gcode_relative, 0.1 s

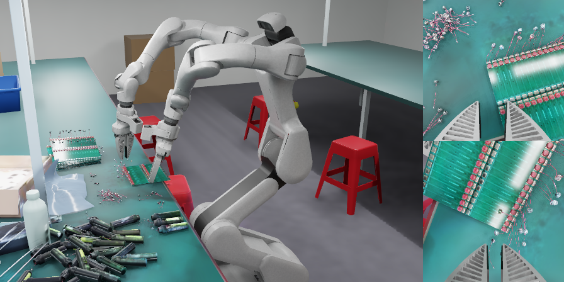R 375 -331 50, 7 -14 -99, 90 45 0, 19. L 306 -104 35, 32 -9 -94, -27 -96 0, 38. Base. Camera 691 1630 830, -33 -88 -34, -94 35 0

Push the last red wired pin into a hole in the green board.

T1 G91 G1 X0.2 Y-0.5 Z-0.7 A0.0 B0.0 C0.0 S20.1
T2 G91 G1 X0.0 Y0.0 Z0.0 A0.0 B0.0 C0.0 S38.5
